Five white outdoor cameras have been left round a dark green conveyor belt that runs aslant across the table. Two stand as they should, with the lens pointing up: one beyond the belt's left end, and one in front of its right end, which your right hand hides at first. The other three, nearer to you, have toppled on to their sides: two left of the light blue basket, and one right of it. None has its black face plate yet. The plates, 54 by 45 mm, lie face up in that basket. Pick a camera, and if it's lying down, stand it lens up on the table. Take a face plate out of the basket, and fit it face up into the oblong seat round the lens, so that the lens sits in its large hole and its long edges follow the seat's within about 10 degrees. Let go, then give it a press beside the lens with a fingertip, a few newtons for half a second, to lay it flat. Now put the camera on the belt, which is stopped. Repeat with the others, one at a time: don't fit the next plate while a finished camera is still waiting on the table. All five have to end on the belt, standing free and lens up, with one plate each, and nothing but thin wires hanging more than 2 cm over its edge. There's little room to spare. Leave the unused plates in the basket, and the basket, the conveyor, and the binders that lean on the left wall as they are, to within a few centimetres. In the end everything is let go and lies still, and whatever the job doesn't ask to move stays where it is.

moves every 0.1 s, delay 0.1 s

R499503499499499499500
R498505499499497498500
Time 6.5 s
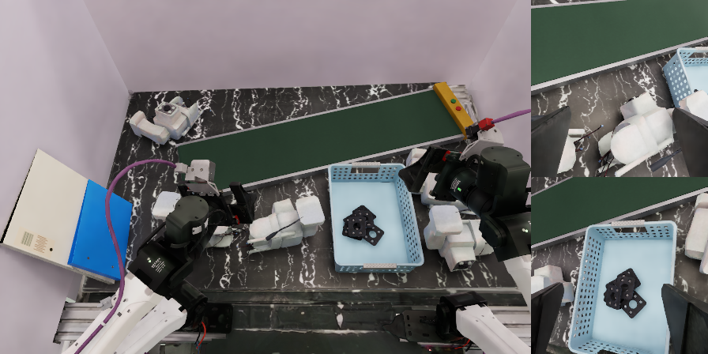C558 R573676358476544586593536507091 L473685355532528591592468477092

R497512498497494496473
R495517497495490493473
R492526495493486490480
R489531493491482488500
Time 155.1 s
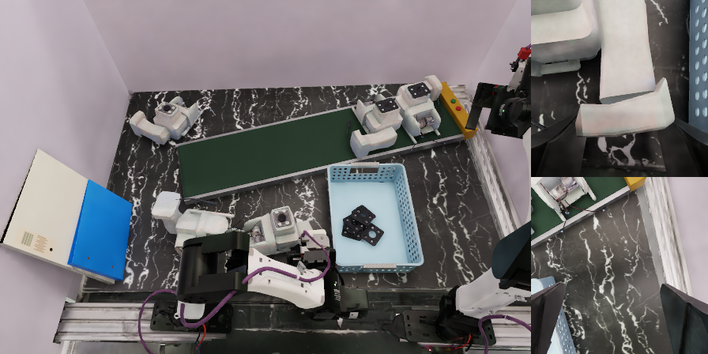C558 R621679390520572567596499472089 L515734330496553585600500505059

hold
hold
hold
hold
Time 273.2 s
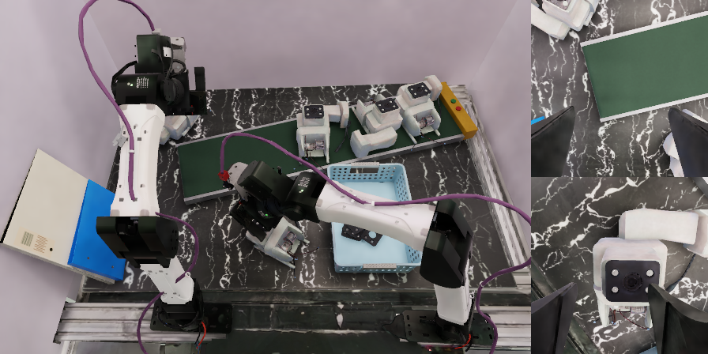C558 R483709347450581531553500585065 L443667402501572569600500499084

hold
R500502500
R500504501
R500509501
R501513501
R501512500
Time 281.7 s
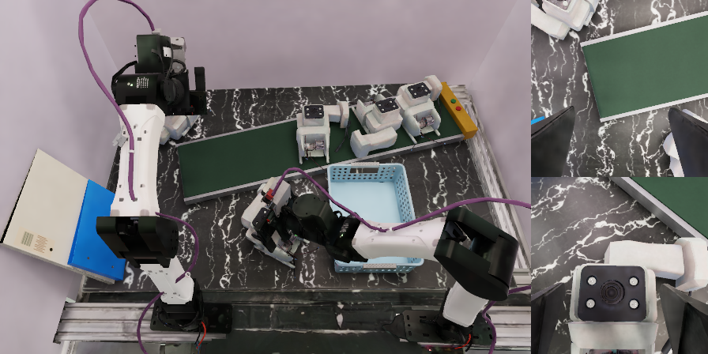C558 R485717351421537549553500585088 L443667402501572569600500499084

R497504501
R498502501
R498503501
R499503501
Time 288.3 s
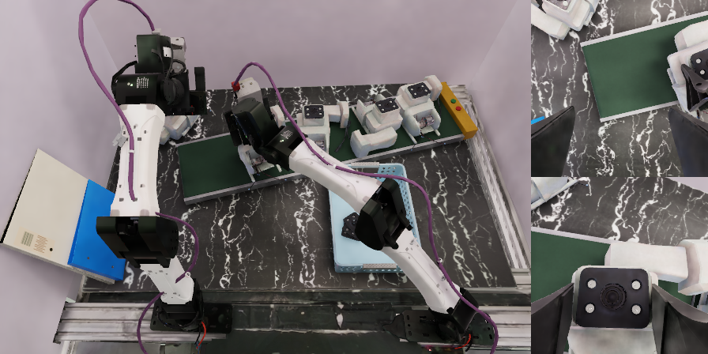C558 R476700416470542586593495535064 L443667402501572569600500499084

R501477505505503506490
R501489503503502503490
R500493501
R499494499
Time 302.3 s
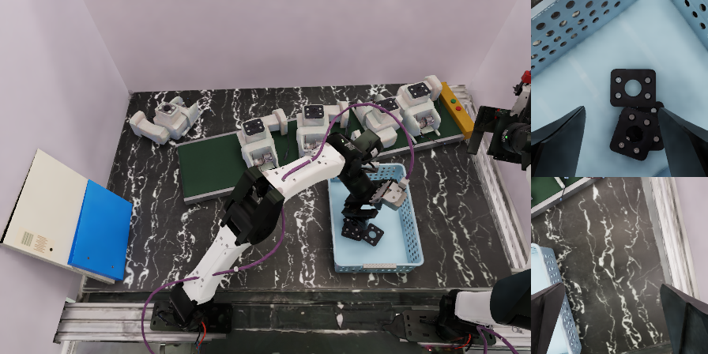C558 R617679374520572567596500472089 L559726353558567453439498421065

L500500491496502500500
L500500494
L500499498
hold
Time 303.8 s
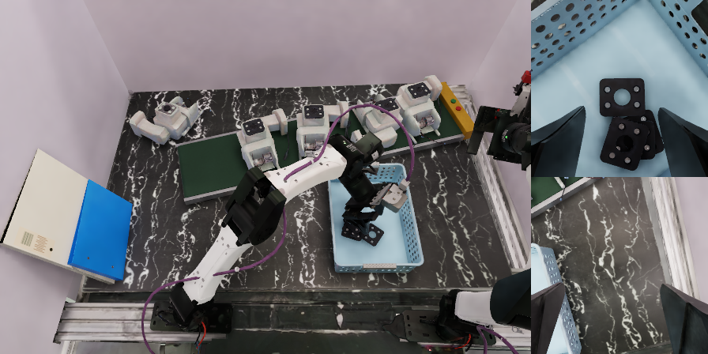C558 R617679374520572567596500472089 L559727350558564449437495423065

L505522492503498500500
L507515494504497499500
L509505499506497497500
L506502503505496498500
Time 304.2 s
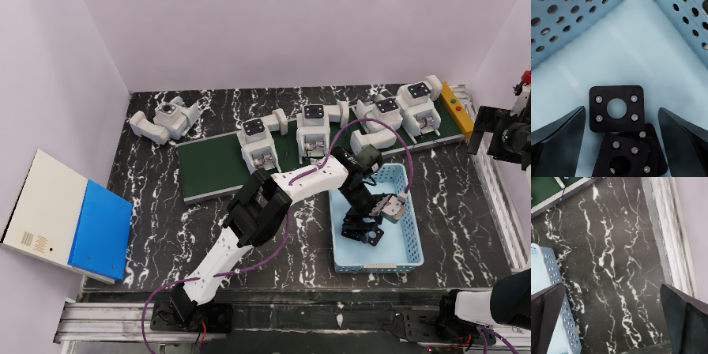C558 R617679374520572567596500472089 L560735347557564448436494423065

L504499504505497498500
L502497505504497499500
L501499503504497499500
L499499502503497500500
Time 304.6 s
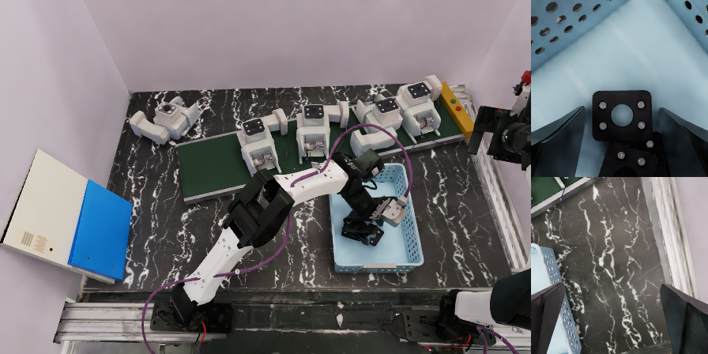C558 R617679374520572567596500472089 L561738347559564450437497423065

L498501502503497501500
L499499502503497501500
L498499502502497502500
L497499501502498502500
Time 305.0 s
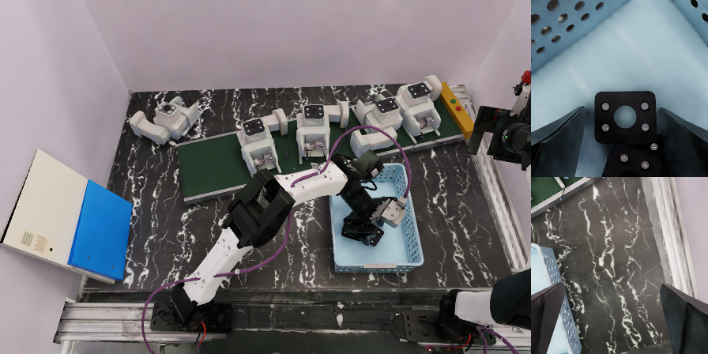C558 R617679374520572567596500472089 L562739348560563451437499422065

L496499501502498502500
L496499500502498502500
L496499500502498502500
L496499500502498503500
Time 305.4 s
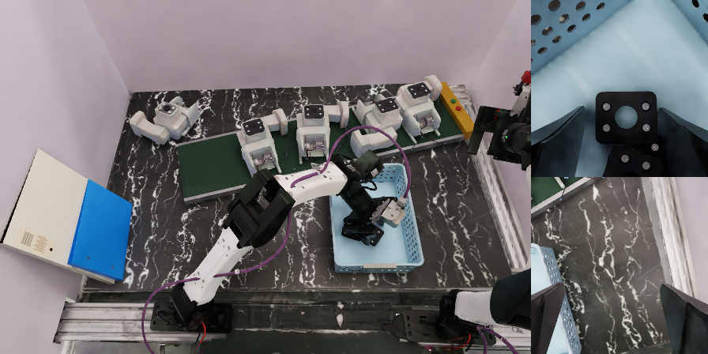C558 R617679374520572567596500472089 L562739348560563451437500422065

L496499500501498503500
L497499500
L497499500
L498498500
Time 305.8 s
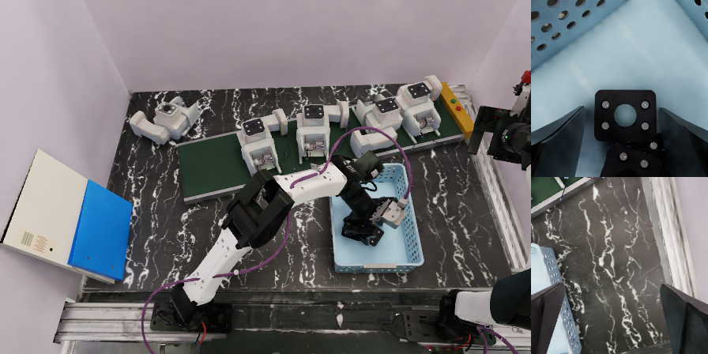C558 R617679374520572567596500472089 L561739348560565453438500421065

L498498500
L499498499
hold
hold
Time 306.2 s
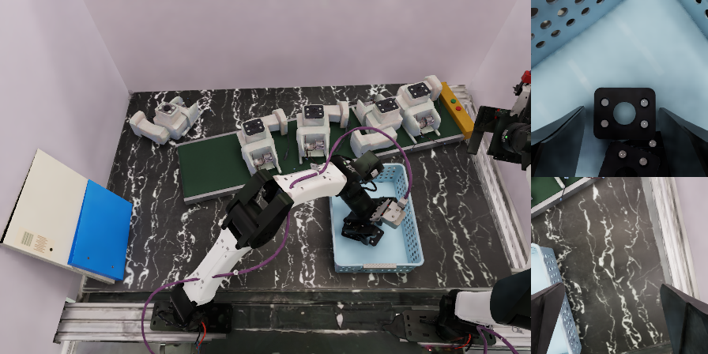C558 R617679374520572567596500472089 L561739348559566454439499421065

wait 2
L501498500
L501498500500500499481
L501498500500500499481
L501498501500500499485
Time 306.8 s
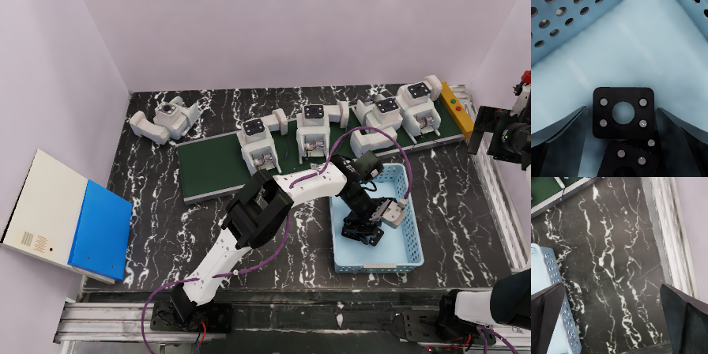C558 R617679374520572567596500472089 L561739348559566453439499421057

L502499500500500499493
L502499501500500499493
L502499500500500499493
L502499501
L502499500
L502499501
L502499501
L502499501
L502499500
L502499500
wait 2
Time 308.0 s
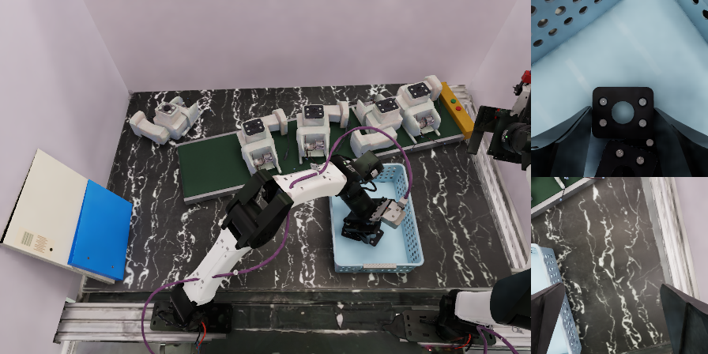C558 R617679374520572567596500472089 L561739348559566453439498421053

hold
hold
hold
hold
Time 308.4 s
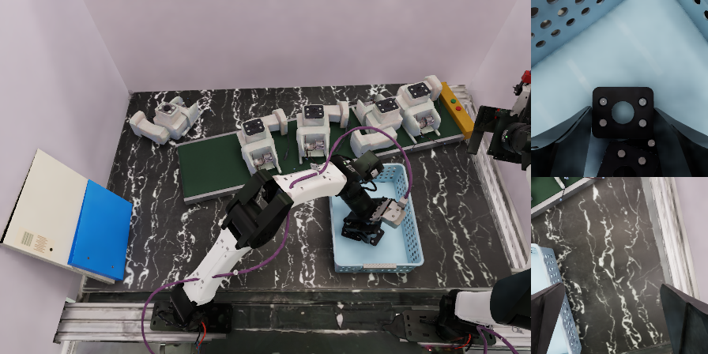C558 R617679374520572567596500472089 L561739348559566454439499421053

L500496500
L501493500
L502484501
L503475502
L500461504
L496453505500498500490
L483449508499495501490
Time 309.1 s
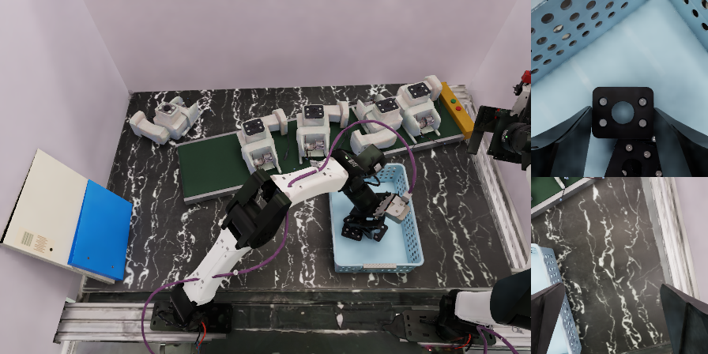C558 R617679374520572567596500472089 L563733349560565454439500421053

L474445511499493501504
L465451519499489501500
L460461524499487501500
L459474523498487502490
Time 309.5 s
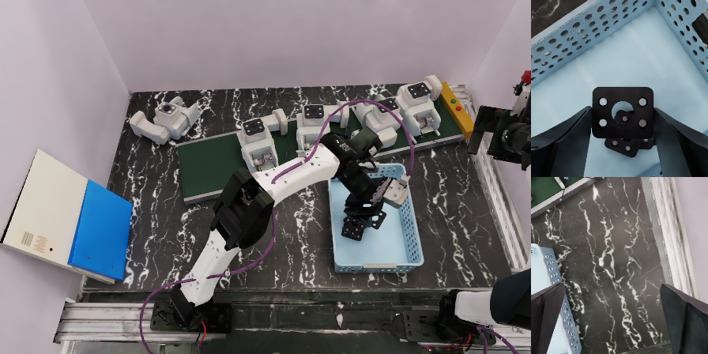C558 R617679374520572567596500472089 L557717353564564459444503417053

L456490520497487504490
L456499519497486504504
L455503520497486504500
L468502517499489502500
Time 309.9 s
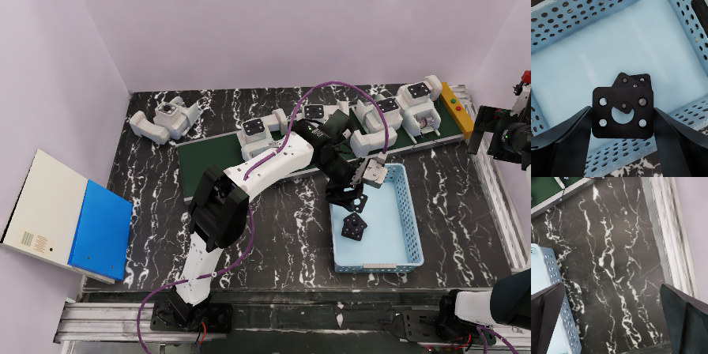C558 R617679374520572567596500472089 L545710359569564466455501410053

L471500521501489501490
L469502522501488501490
L461505525500486502504
L468505522500488502500
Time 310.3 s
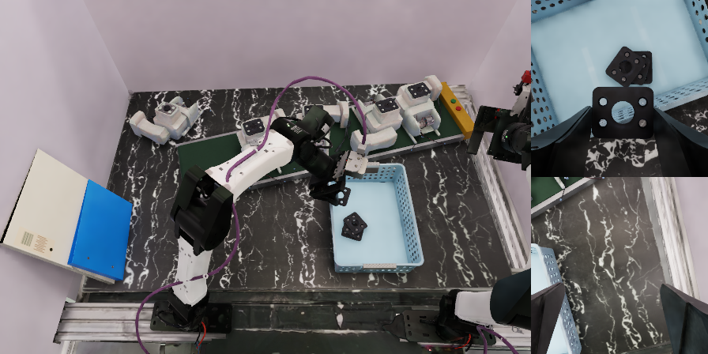C558 R617679374520572567596500472089 L536709364572564473465500406053

L467504524501488501500
L467505523501488501490
L460508524501487502490
L468506521501489502504
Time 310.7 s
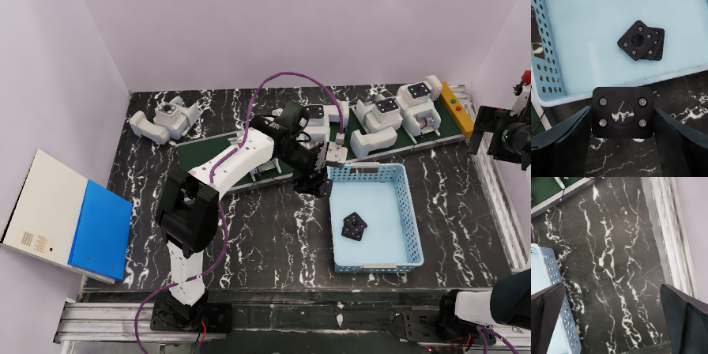C558 R617679374520572567596500472089 L526709370575563482476500403053

L467505523501488502500
L467506522501488502500
L460509523500486502490
L466508520500488502490
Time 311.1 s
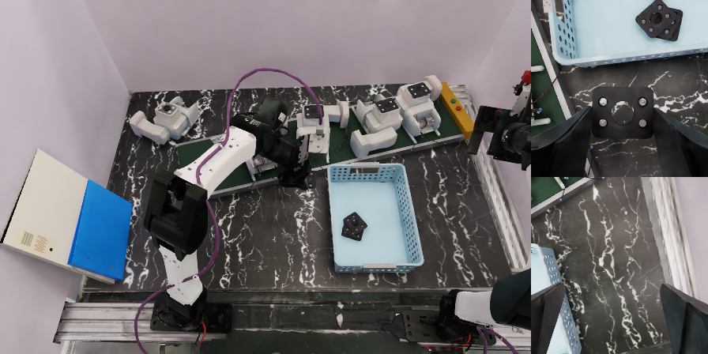C558 R617679374520572567596500472089 L516708376577563491488501401053

L465507522500488502504
L466507522500488502500
L460508523500487502500
L466508519500489502490
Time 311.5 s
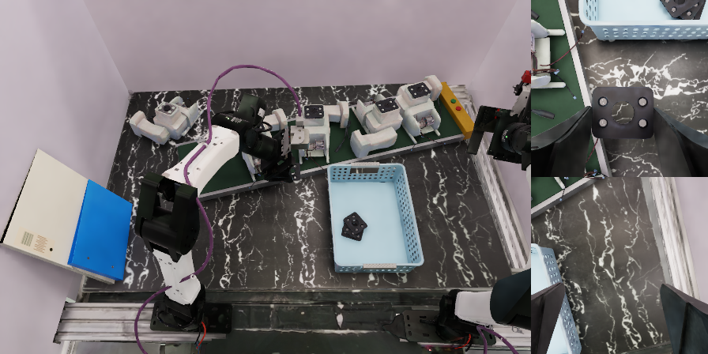C558 R617679374520572567596500472089 L506708382578562500499501400053

L465507520500488502490
L466507520500489502504
L460508522499487502500
L466508518499489502500
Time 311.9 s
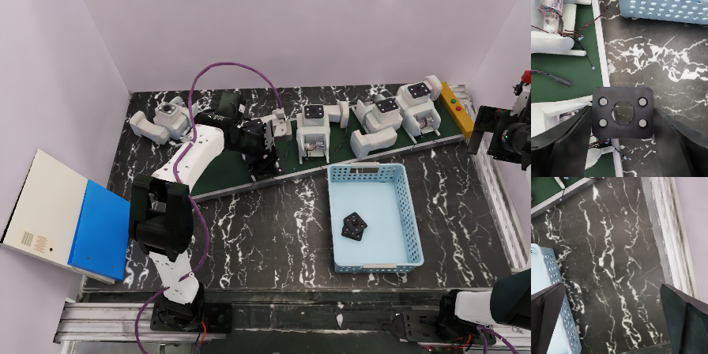C558 R617679374520572567596500472089 L496708388578562510511502401053

L465508519499488502490
L465508519499488501490
L460508522499487501504
L466508518499489502500
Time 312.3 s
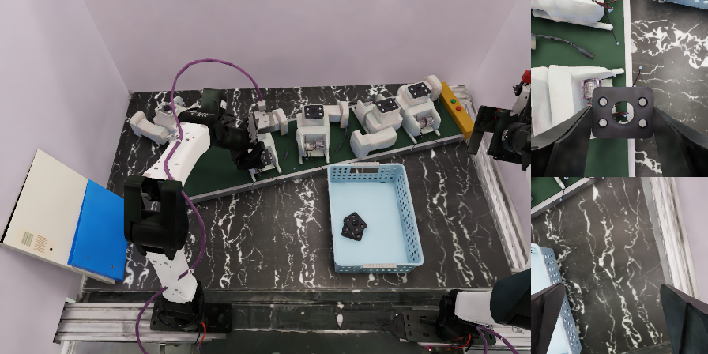C558 R617679374520572567596500472089 L486708394576562519522502402053

L465508519498488502500
L466508520498488501490
L460507525498486501490
L465507523499488501504
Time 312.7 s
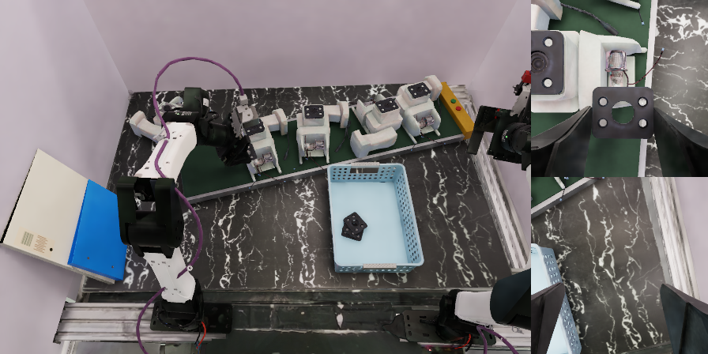C558 R617679374520572567596500472089 L476708399574561527533502406053

L464507526499488502500
L465508527499488502500
L459509531498486502490
L464511526498488502490
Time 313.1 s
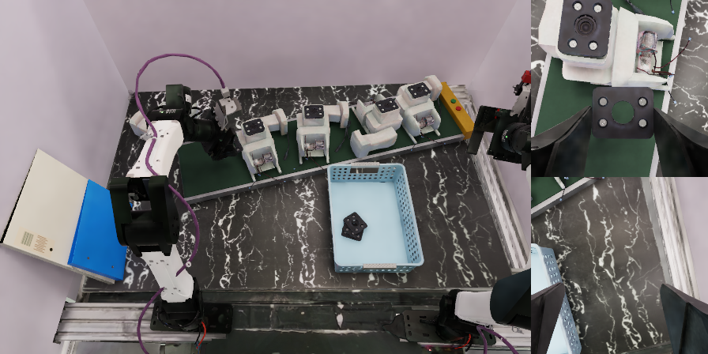C558 R617679374520572567596500472089 L467706404571560536543502410053

L461512527497487502504
L461512527497487502500
L455510531497485502500
L461512525497487502490
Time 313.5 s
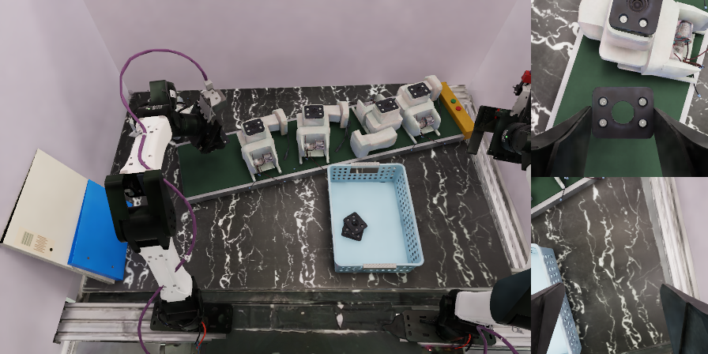C558 R617679374520572567596500472089 L457705410568560543553502415053

L460512525497487502490
L461512526497487502504
L454510531497485502500
L460512525497487502500
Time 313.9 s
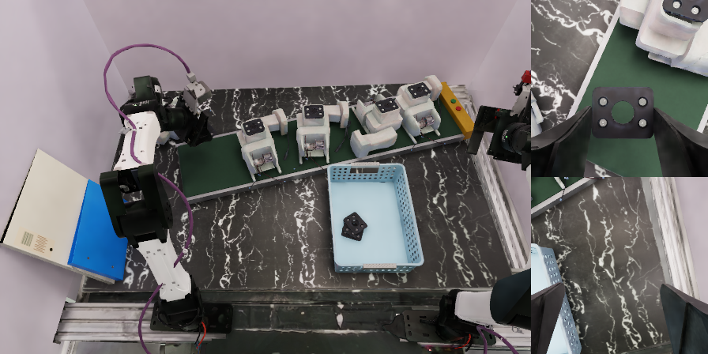C558 R617679374520572567596500472089 L447704416563559550562502421053

L458513524497486502490
L459512524496486502490
L454510529497484502504
L460512525497487502500
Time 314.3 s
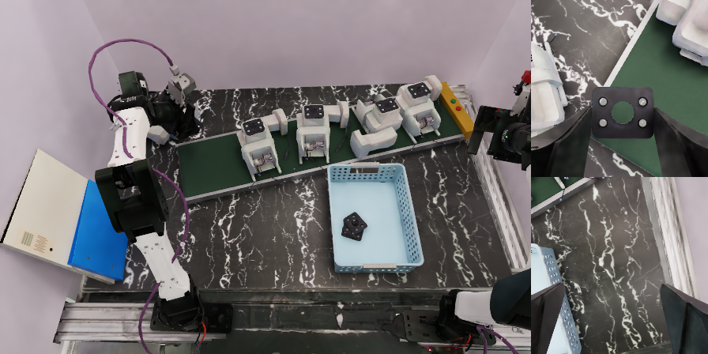C558 R617679374520572567596500472089 L437703423557559557570502429053

L458514522496486502500
L458513523496486502490
L456511526496485501490
L460513520496487501504
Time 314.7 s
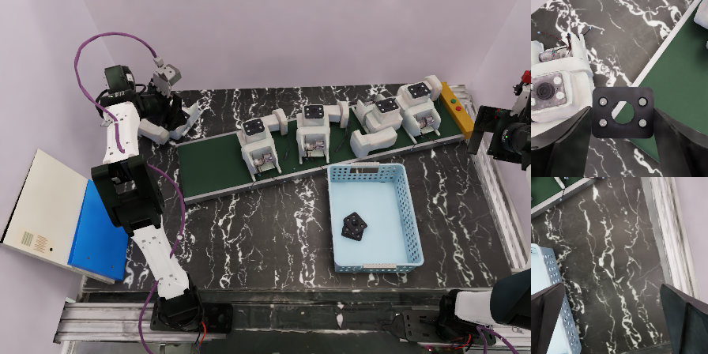C558 R617679374520572567596500472089 L427701429551558564577503436053

L465517516494488501500
L470519512494489501500
L473517513494490501490
L474518511494491501490
